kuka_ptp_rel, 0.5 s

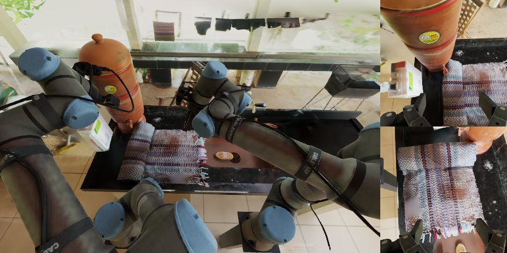R joints -39 -85 -103 -66 100 -31, 394 42 312, 5 34 -94, 99 -12 1, 88. L joints -47 -54 -109 -85 71 41, 380 368 426, 49 -1 -87, -2 -100 0, 88. Camera -97 21 894, 63 0 -78, 2 -100 2

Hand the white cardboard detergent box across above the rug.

R: PTP_REL {A1 4.18, A2 3.98, A3 3.63, A4 -6.43, A5 -0.67, A6 4.87}
